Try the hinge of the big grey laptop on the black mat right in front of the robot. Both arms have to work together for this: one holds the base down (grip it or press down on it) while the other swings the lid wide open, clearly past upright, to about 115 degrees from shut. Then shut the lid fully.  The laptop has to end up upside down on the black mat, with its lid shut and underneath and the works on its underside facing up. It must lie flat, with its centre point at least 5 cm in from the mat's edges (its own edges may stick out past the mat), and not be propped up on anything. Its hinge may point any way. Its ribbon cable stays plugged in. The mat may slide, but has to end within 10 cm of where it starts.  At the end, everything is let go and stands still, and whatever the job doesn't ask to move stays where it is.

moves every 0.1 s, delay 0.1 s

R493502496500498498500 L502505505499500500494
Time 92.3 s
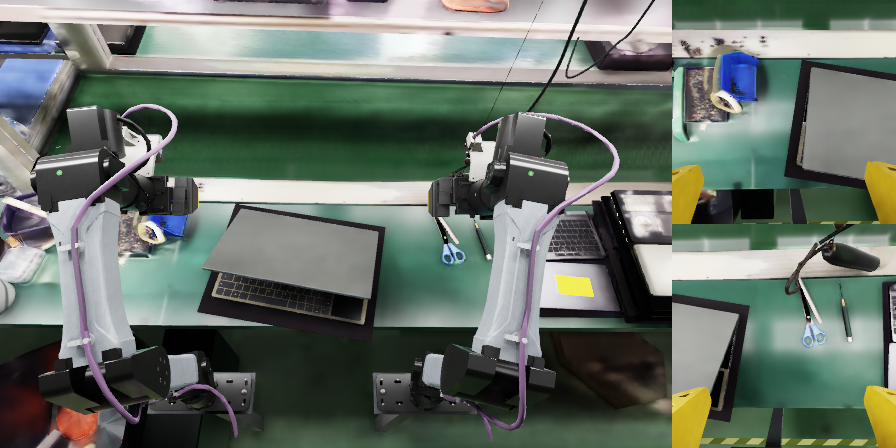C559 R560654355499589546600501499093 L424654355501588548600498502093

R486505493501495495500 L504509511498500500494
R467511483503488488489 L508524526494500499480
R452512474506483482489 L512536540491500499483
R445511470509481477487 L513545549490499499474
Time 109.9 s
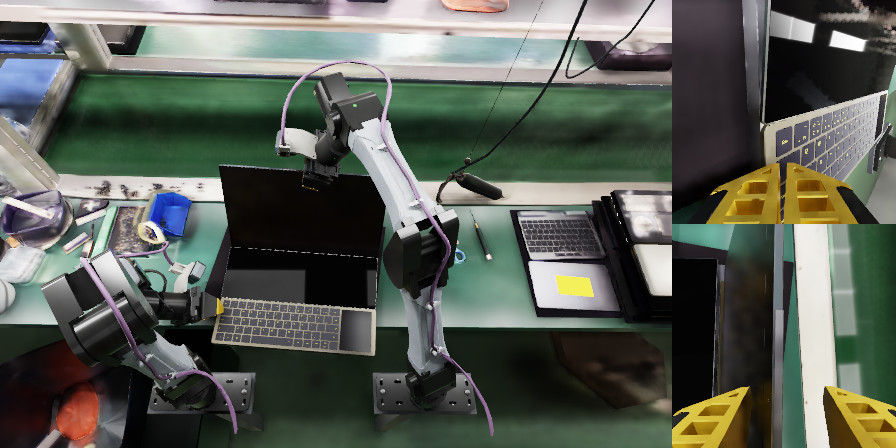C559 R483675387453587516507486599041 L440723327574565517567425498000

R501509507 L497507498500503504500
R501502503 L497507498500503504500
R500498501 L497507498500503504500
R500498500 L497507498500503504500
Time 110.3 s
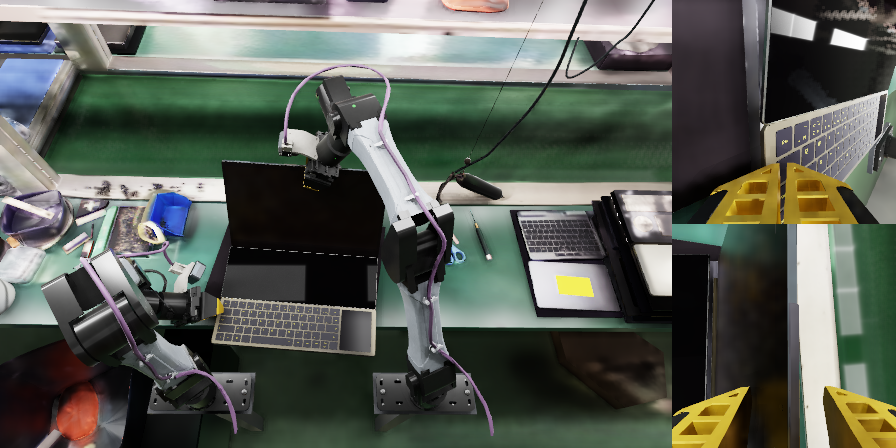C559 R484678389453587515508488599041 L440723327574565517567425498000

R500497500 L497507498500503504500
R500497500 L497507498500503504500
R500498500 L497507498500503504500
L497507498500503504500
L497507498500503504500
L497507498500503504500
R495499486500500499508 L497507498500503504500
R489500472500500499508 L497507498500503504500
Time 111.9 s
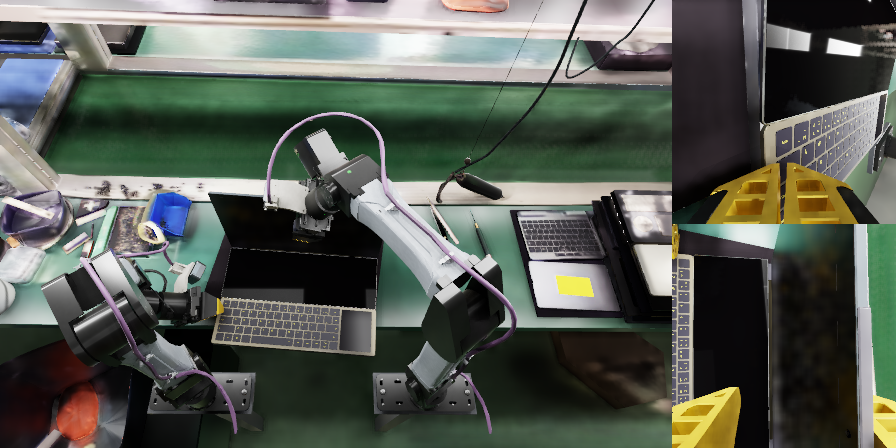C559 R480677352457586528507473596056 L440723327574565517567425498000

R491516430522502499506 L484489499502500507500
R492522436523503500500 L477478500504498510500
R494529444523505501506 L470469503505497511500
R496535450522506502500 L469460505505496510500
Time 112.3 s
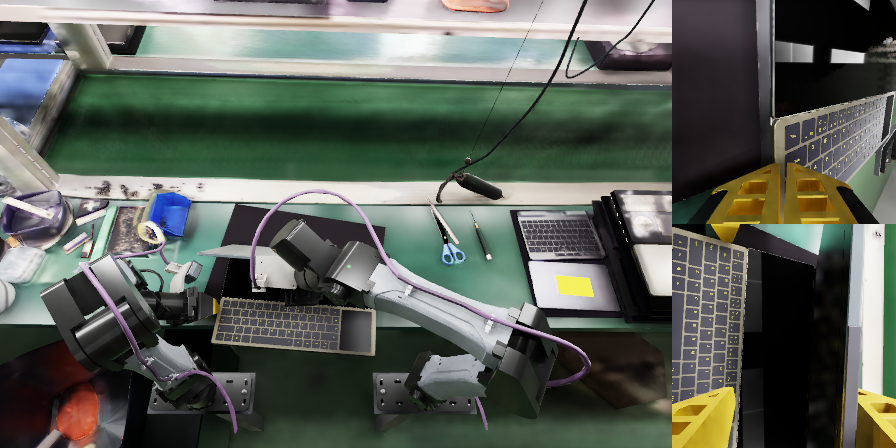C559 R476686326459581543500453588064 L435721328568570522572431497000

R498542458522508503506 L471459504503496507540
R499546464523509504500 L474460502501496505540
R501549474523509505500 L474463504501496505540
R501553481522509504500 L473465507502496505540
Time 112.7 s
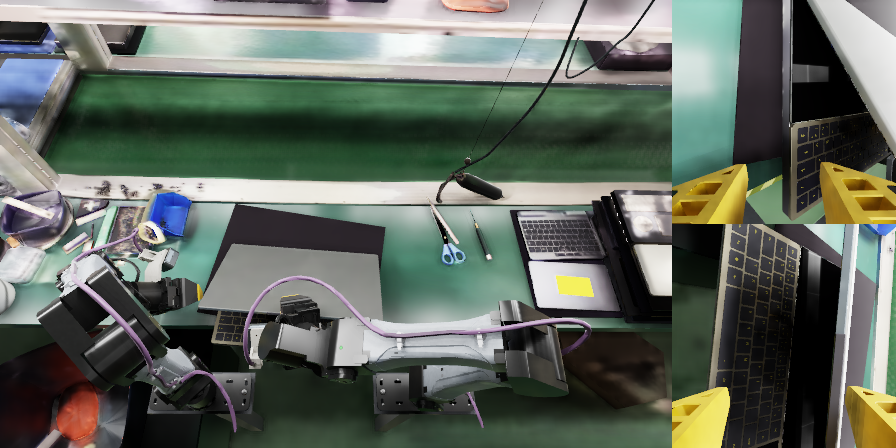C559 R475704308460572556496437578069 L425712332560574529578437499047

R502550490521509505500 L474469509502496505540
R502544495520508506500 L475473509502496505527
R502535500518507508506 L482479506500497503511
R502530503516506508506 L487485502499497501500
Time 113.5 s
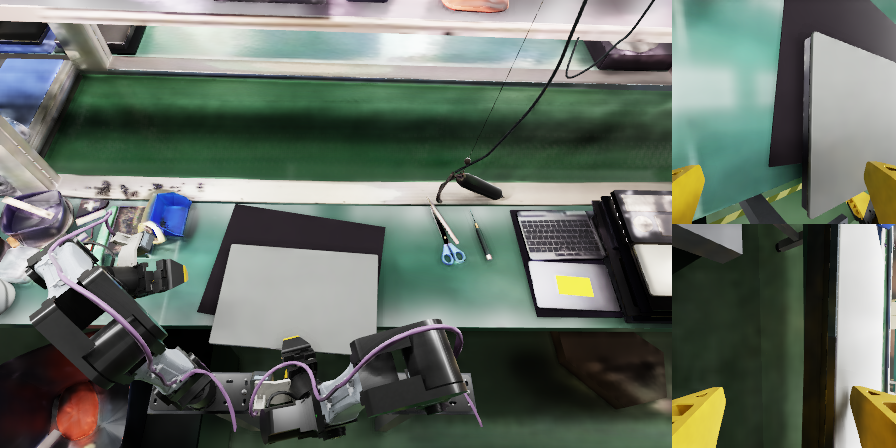C559 R474729304462551577504418557075 L415706338553577535583444498092

R509510501 L497489496
R511510500 L497489496
R507497500501498497508 L499492496
R504485500503497498508 L501495496
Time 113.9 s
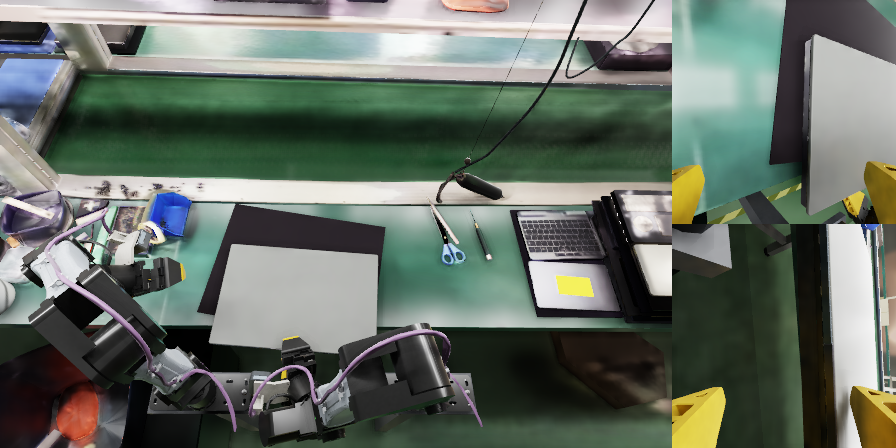C559 R473729304461549578508418556078 L414704337553577535583444500092

R495476504508495501507 L502497497
R486468508511494505500 L500498499
R497473524516498504500
R512479539519504502500
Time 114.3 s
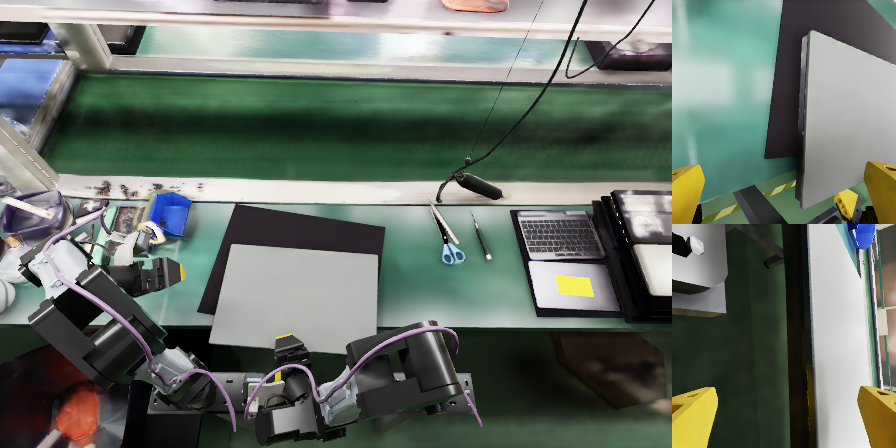C559 R468725304454545577508416554084 L415703337554577533582442501092

R524492538521507496487
R525503528520506492487
R522508515516503490482
R520505510512502491489
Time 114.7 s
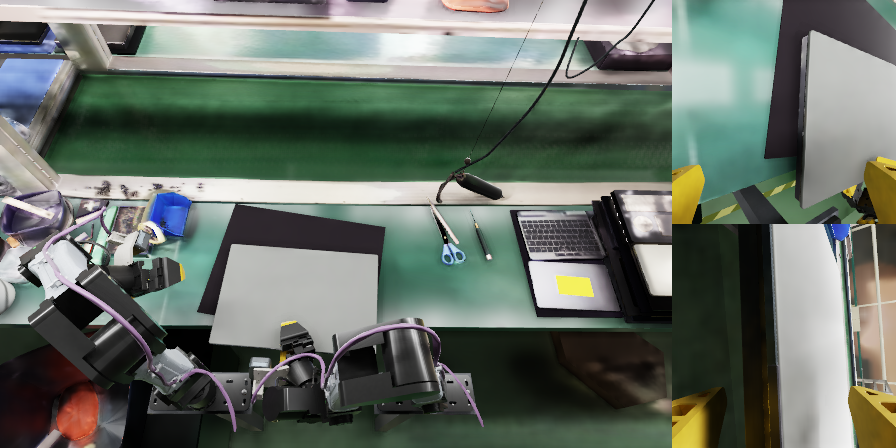C559 R473728313459536584505409541067 L415703337554577534582442501092

R515497507509502495494
R513494506507503497500
R514495506506503497500
R515497505506503496500
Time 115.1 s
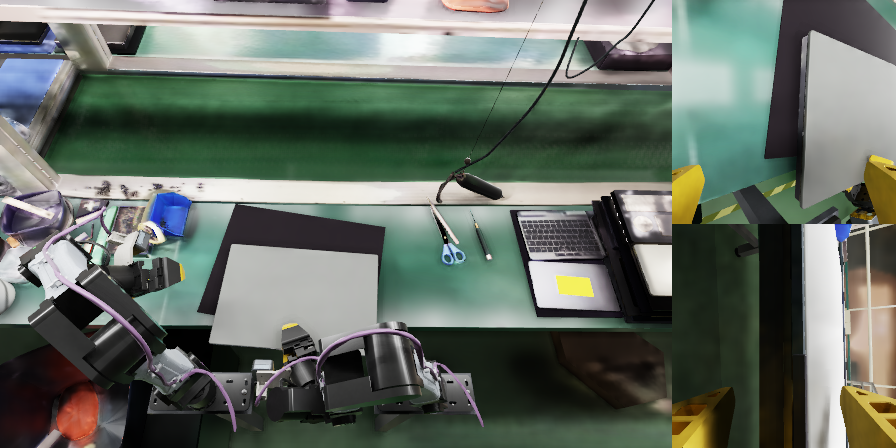C559 R473727313459533585504408538062 L415703337554577534582442501092

R516497505506503496500
R516498505506503496500
R513498504505503496500
R507498503503502498500
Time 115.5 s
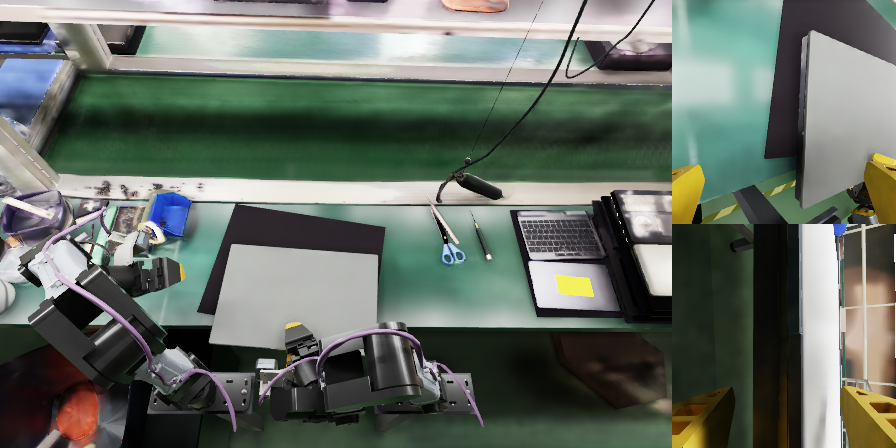C559 R476727315461531587503406535062 L415703337554577534582442501092

R503498501
hold
hold
hold
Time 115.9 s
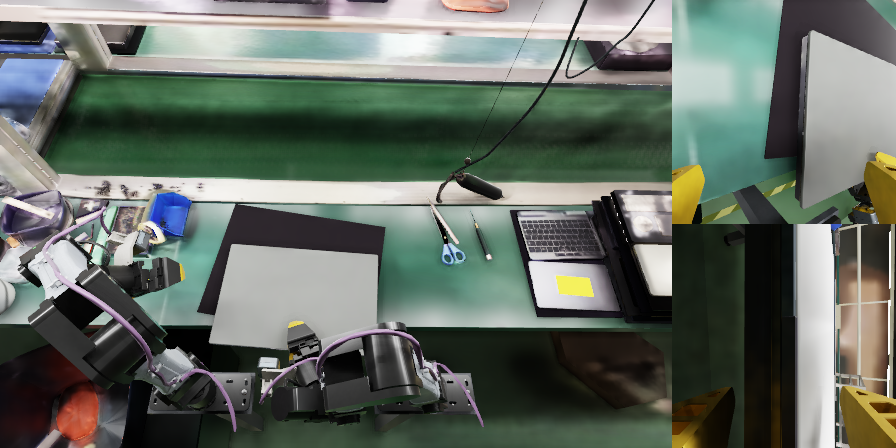C559 R476727315462530588503406533062 L415703337554577534582442501092

hold
R501500501500500499469
R502500501500500498469
R503499501500499497483
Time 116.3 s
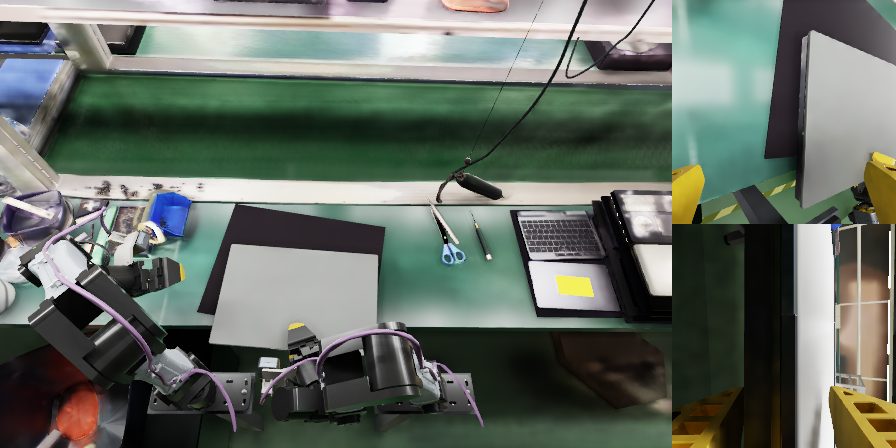C559 R477726315463529588503405532036 L415703337554577534582442501092

R503500500498499496494
R504497500498499496492
R504493500498499496492
R503487500498499496490
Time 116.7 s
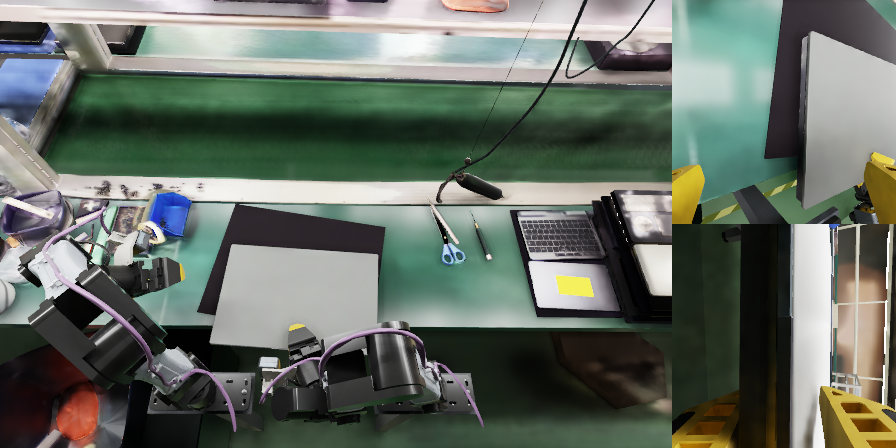C559 R477725315463529588501405532035 L415703337554577534582443501092

R503484501498499496490
R503480502497498496466
R502479503497498496468
R502479504496498496470
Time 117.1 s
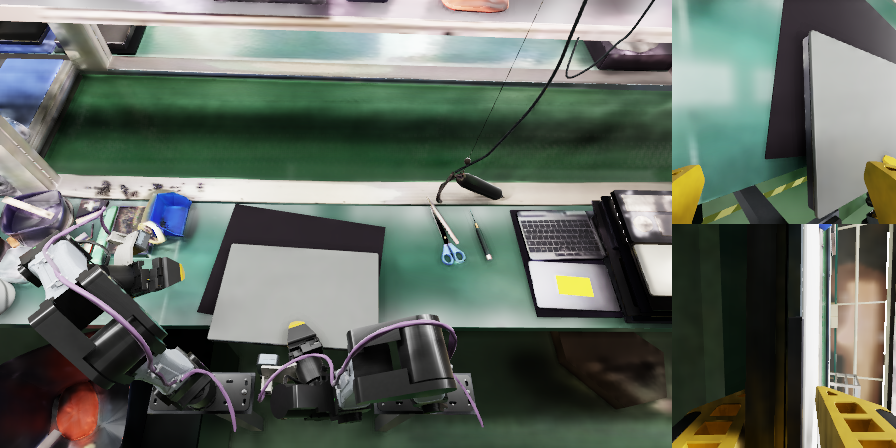C559 R477718316463529588501405532029 L415703337554577534582443501092

R501481504495498496472
R501484504494498495473
R501485505493498495474
R500483506490497495475
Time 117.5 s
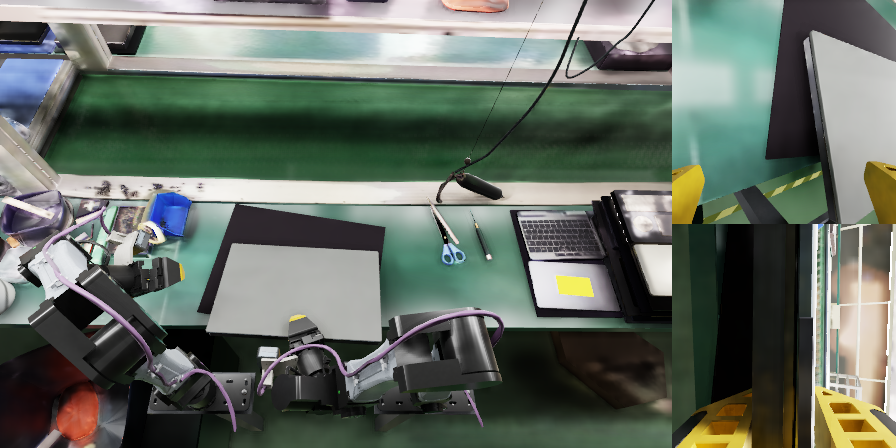C559 R478712317463533587500406535025 L415703337553577534582443501092

R500481507487497496490
R499478509484497497490
R497477509482497498490
R497476510480497499490
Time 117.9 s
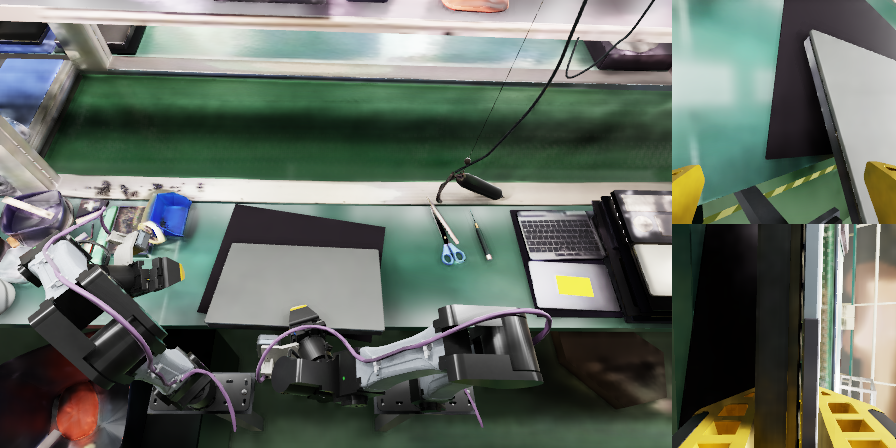C559 R479705320463543582500411546024 L415703337553577534582443501092

R497476512479497499490
R496476513478497500490
R496476513477496501490
R497477514476496501490
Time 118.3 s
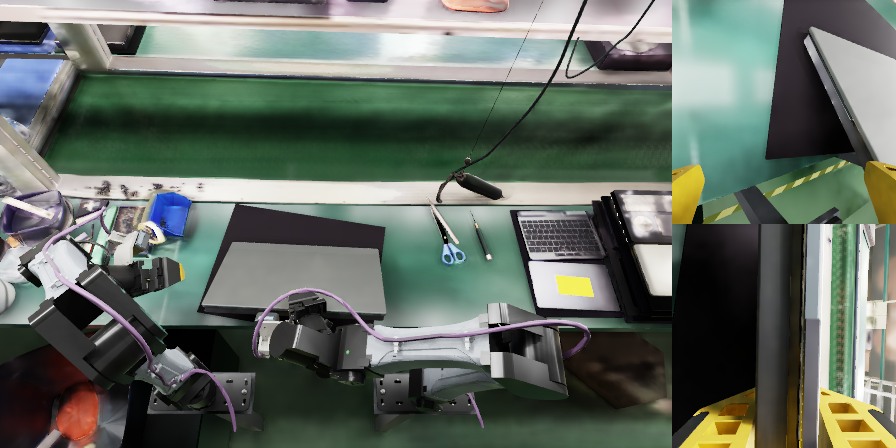C559 R479697325463556574501421561024 L415703337553577534582443501092

R498478515475496502490
R499478517474496502490
R499478518473496503490
R500479520472497503490
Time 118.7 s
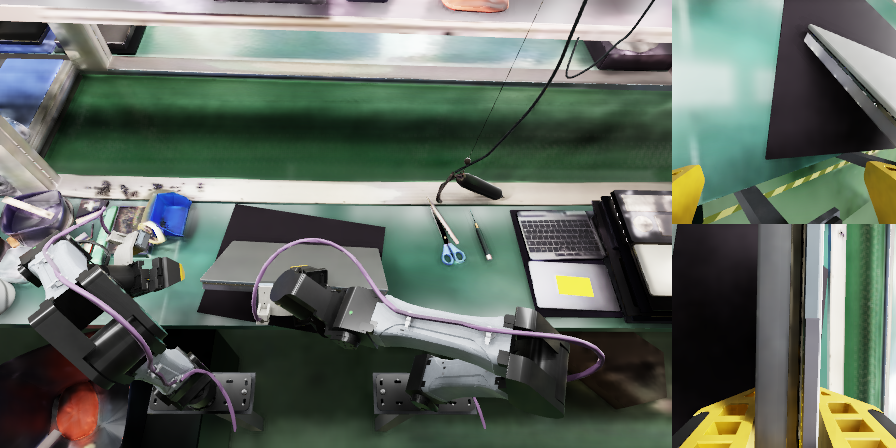C559 R479689333462571560502436577024 L415703337553577534582443501092

R501479521472497503490
R504481520471498502490
R507483519470499502490
R507474521470499502490
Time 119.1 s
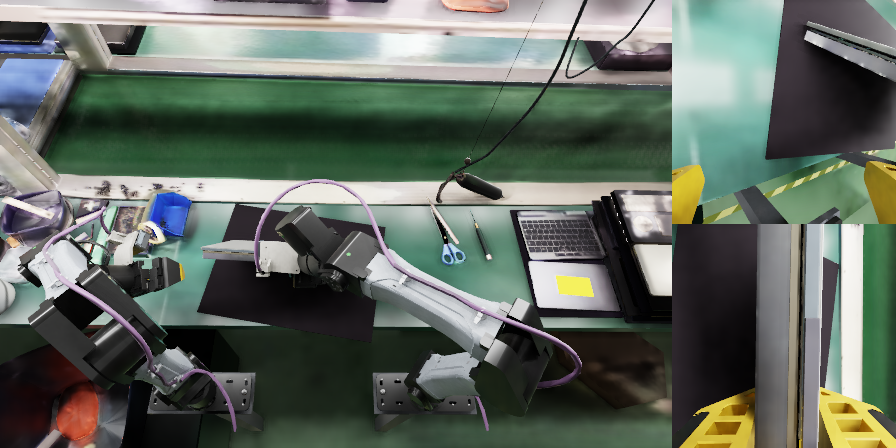C559 R479682344462583541504457590024 L415703337553577534582443501092

R506465522471500503490
R505461521474500504490
R504458517477500506490
R500453509485499508490
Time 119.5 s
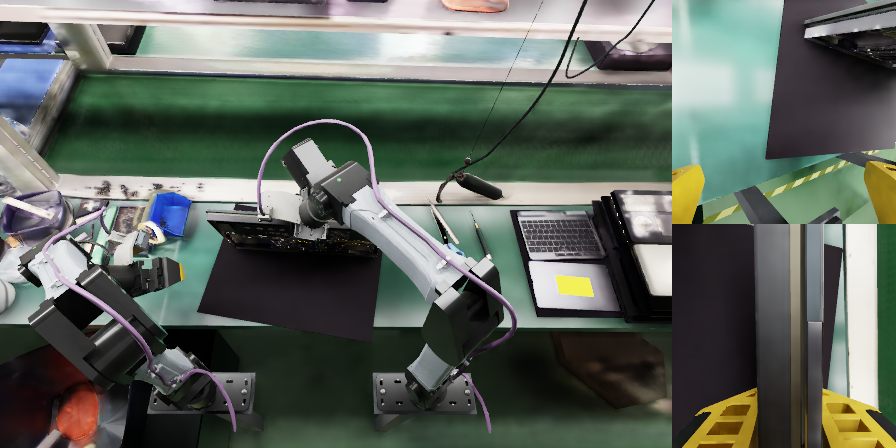C559 R480678359465591520508481598022 L415703337553577534582443501092

R498447505492499509490
R497449497499497509490
R499452492503497510490
R498454491505497511490
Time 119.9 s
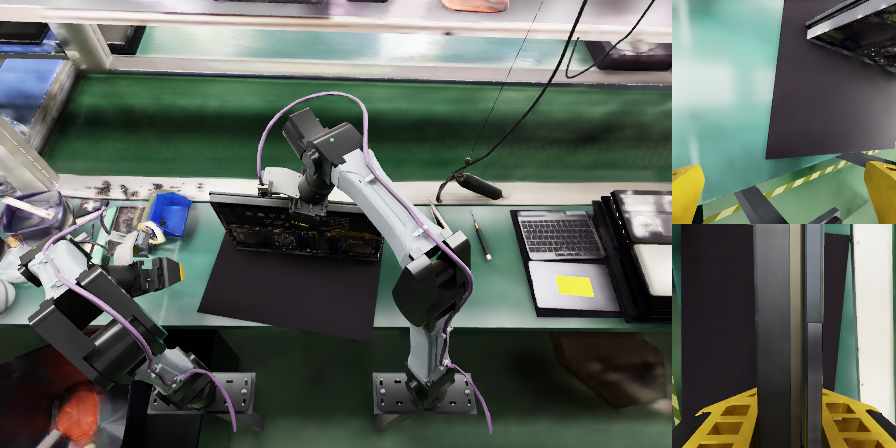C559 R481676363468594511511492599022 L415703337553577534582443501092

R495455491506496511490
R495455491506496512490
R495454492506496512490
R494456493506497512490
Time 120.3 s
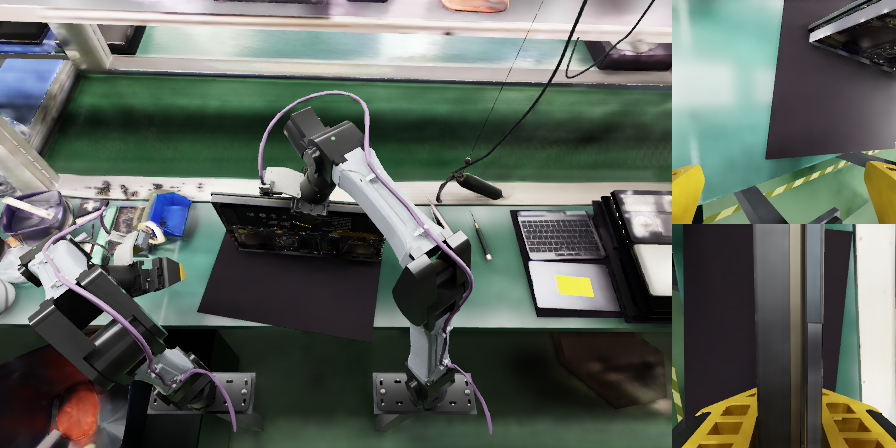C559 R482676362469595509510494599022 L415703337553577534582443501092

R491458495507497512490
R487462499509497513490
R485466503510498514490
R485471504509498513490
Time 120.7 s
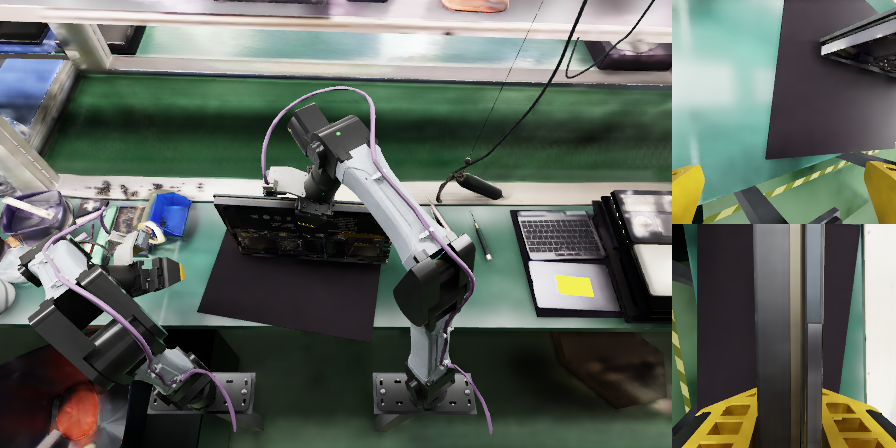C559 R484671359468594508509494599022 L415703337553577534582443501092

R486479507507499511490
R486489510506499508490
R489498512504500505490
R492503512503500502490
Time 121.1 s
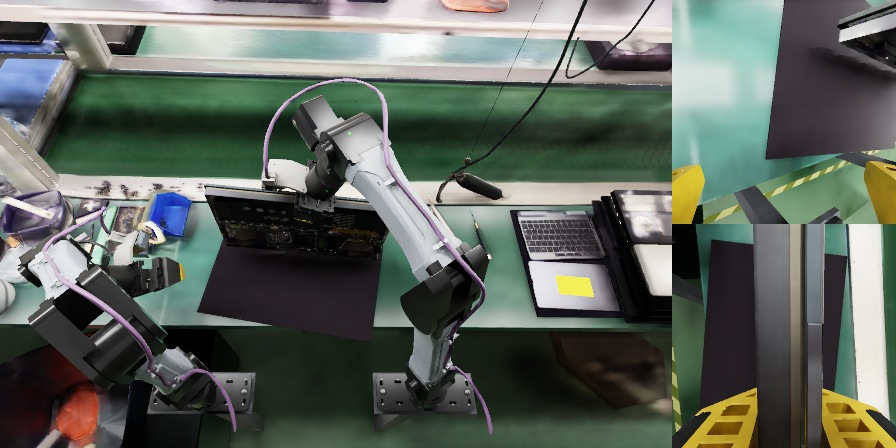C559 R482665358460591511508491599022 L415703337553577534582443501092

R494504511503501501490
R495504509
R496505508
R498506506
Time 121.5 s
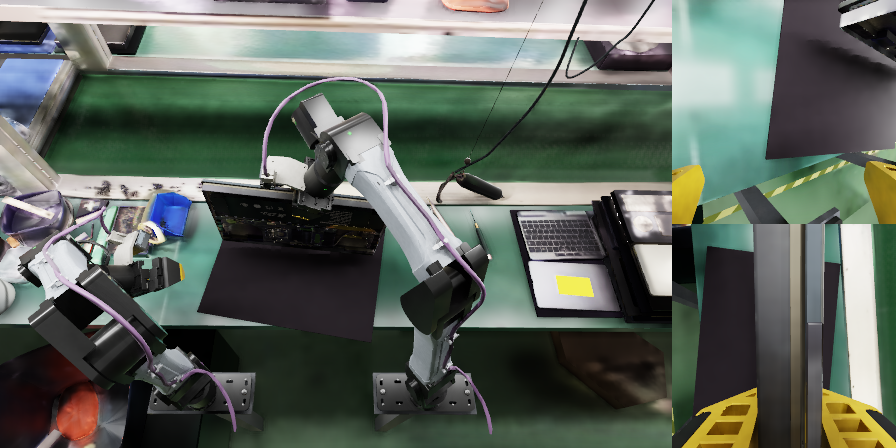C559 R481664359458590514509489599022 L415703337553577534582443501092

R499506505
R500507503
R500507502
R500507501
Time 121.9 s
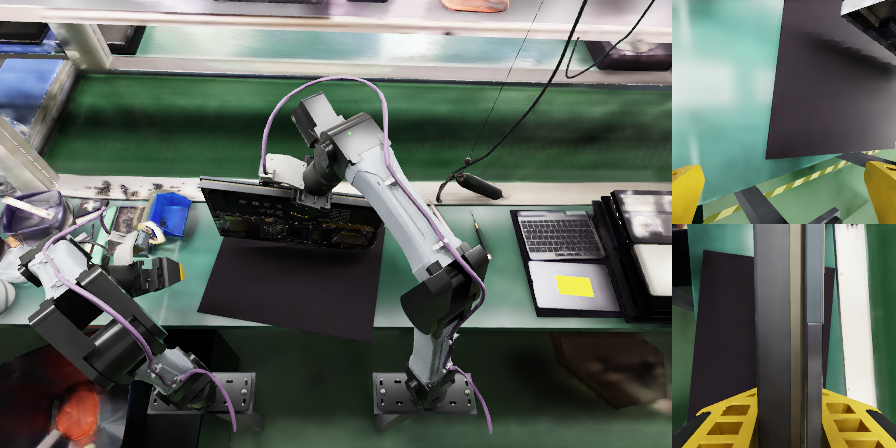C559 R480663360457589515509488599022 L415703337553577534582443501092

R501507502
R501507502
R501507502
R500506501
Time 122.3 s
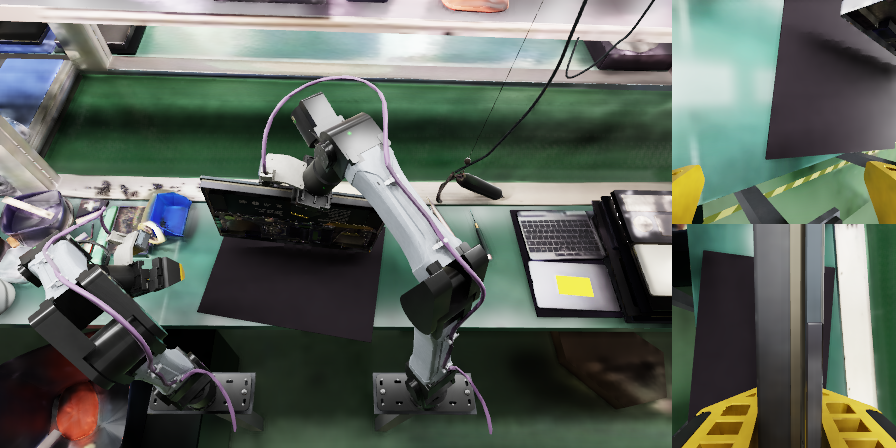C559 R480664360458589515509488599022 L415703337553577534582443501092

R501505501
R501503500
hold
hold
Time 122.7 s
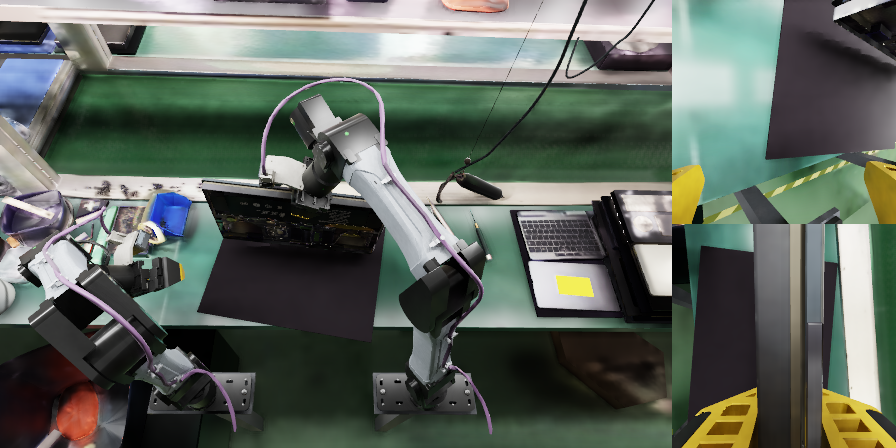C559 R480666361459590514509489599022 L415703337553577534582443501092

R500498499
R500498500
R500498499
R500498499
R500498499
R500498499
R500498499
R500497500500504500490
R500497500501509499490
R499496499501519499490
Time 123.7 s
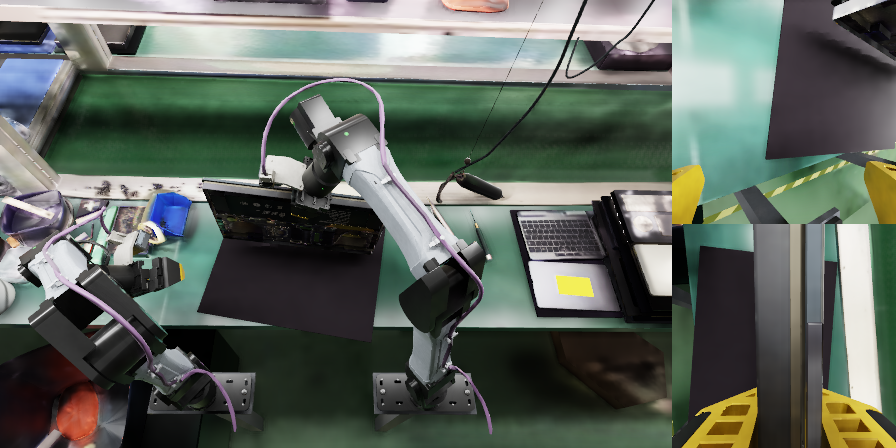C559 R480666361460590514512490599022 L415703337553577534582443501092

R499495498502527498490
R499493495501535498490
R502486493501542499490
R504482492501547500490
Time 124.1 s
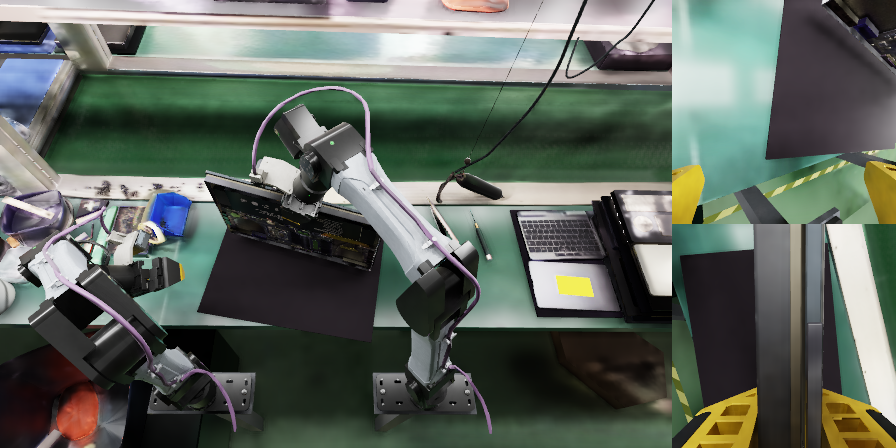C559 R477669360469593520537492593022 L415703337553577534582443501092

R507482493501551501490
R509481496501553502490
R510481497501554502490
R509480500502553503490
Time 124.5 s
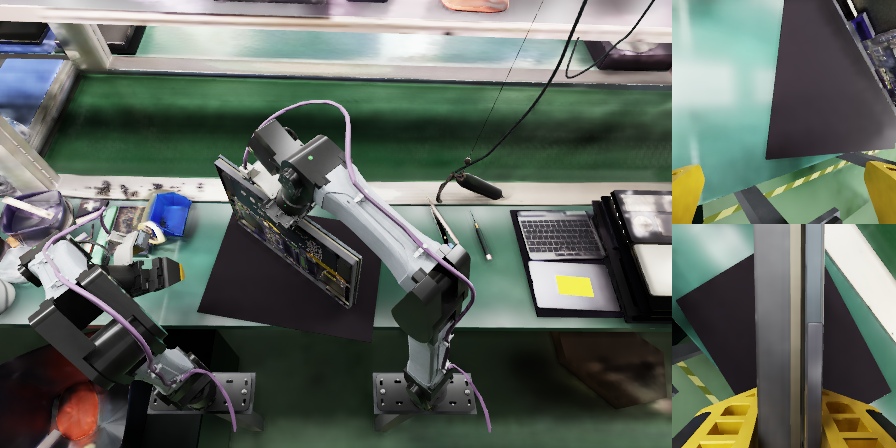C559 R474669356476594526572499569022 L415703337553577534582443501092

R508482503503553503490
R505492508503551504490
R503502511503550504490
R504510512504546502490
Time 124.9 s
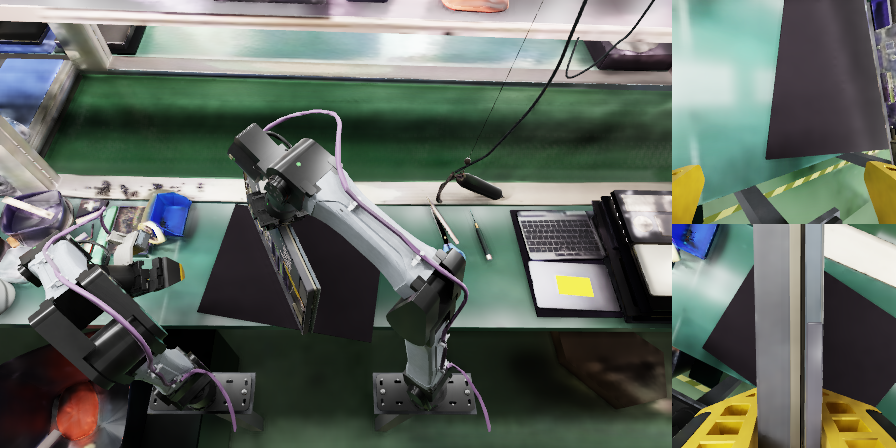C559 R471666354480593531594510532022 L415703337553577534582443501092

R504513514506542502490
R505517515508534501490
R506521517509528499490
R511525514508519501490
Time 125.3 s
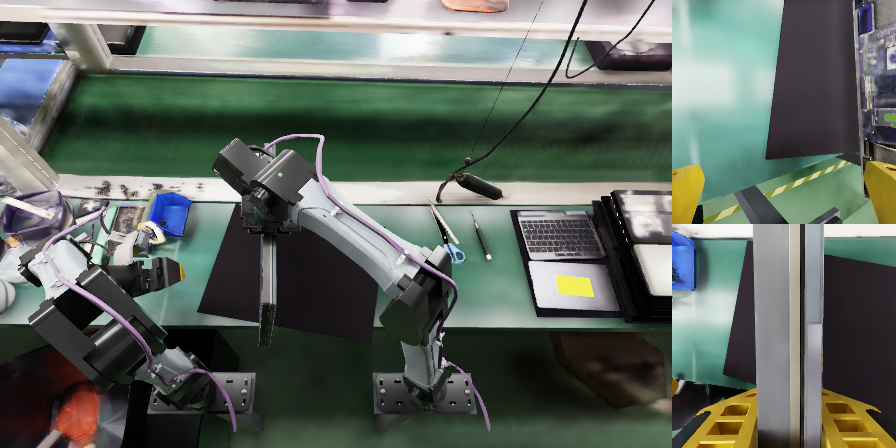C559 R468673353484594532599516501022 L415703337553577534582443501092

R517523510507512504490
R528517508508508506490
R534517509505507508490
R539519510503506510490
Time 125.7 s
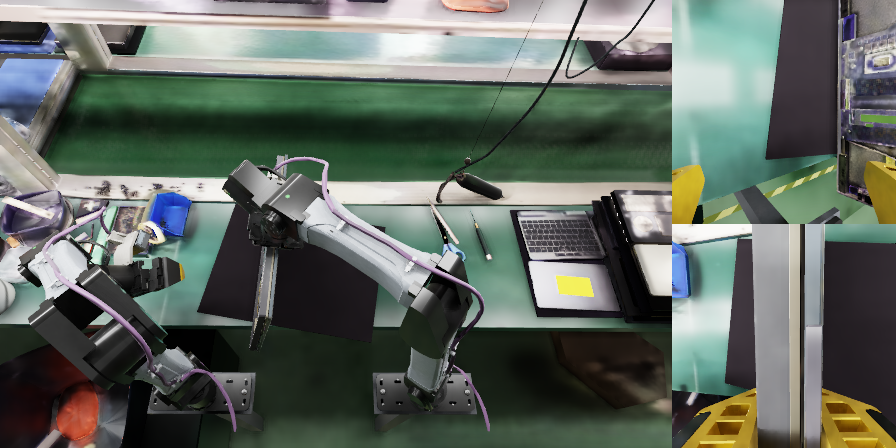C559 R472678351477591534597526496022 L415703337553577534582443501092

R542522509503506511490
R544525508503506512490
R544526508502506513490
R544528508501507514490
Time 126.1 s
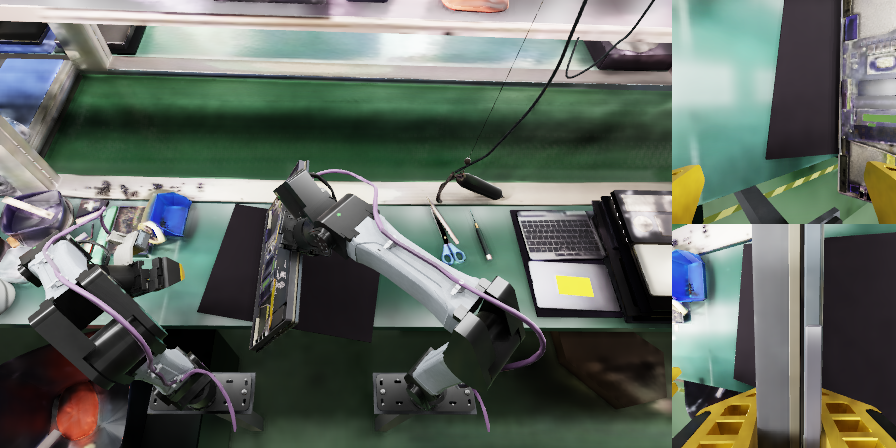C559 R482682351459584535589545497022 L415703337553577534582443501092

R543529508501508514490
R541531507500508515490
R540533506500509515490
R539535506499509514490
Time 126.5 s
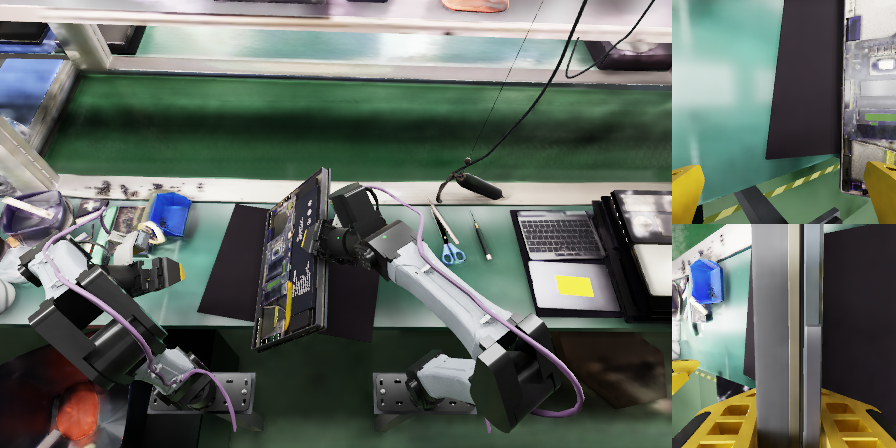C559 R492688350441572536577564498022 L415703337553577534582443501092

R538537506499509513490
R536539506498508509507
R536542505498508506500
R535545505497509501514
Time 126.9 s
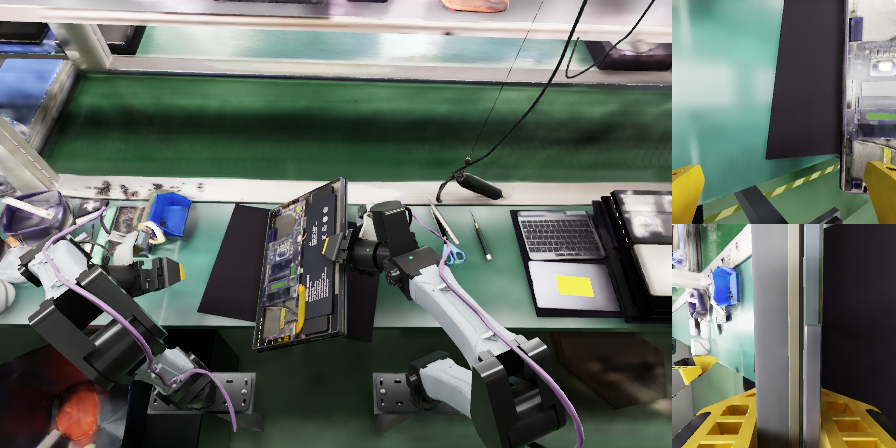C559 R500695350428559536563578498022 L415703337553577534582443501092

R535550504497509497500
R529551501497506495500
R520551497497502496500
R515552494495500497500
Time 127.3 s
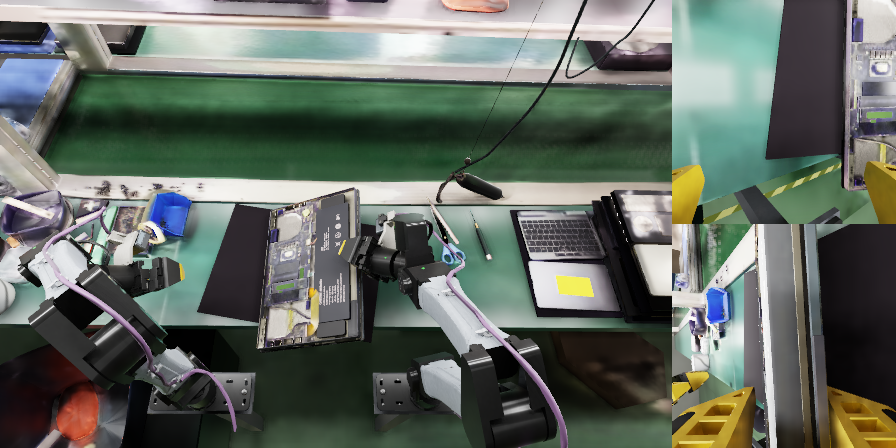C559 R509703353432558545562578494036 L415703337553577534582443501092

R512552492494499497500
R508547491495498498508
R505542491496497499508
R503539491496498499512
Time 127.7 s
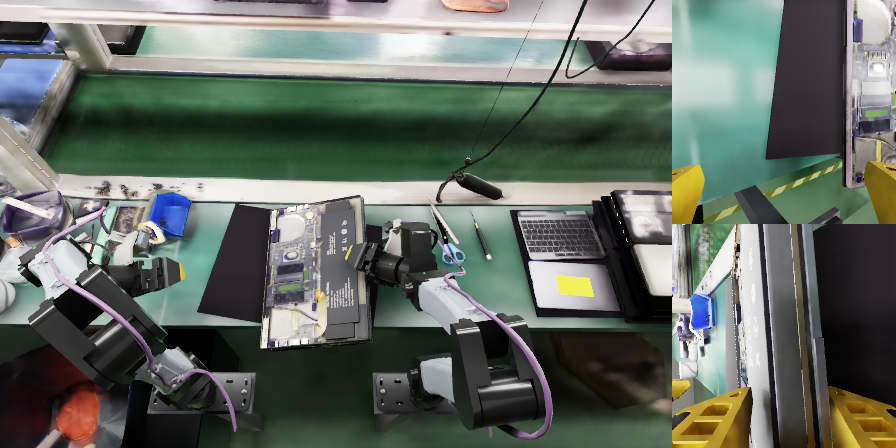C559 R513713355433559546564577494044 L415703337553577534582443501092

R500535490496498499507
R500529489496498499514
R501524490495498500510
R501523488494498499505
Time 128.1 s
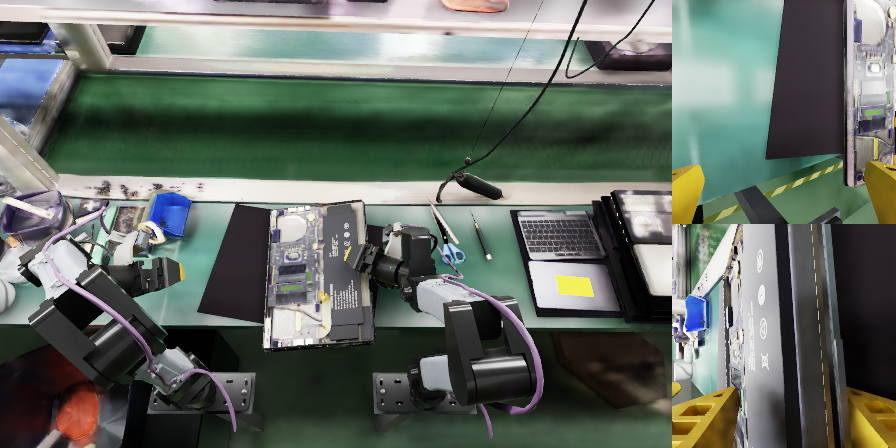C559 R513715356433557548563578496062 L415703337553577534582443501092

R501524486493498499500
R500523485493498499500
R500524485492498499500
R500524485492498499500
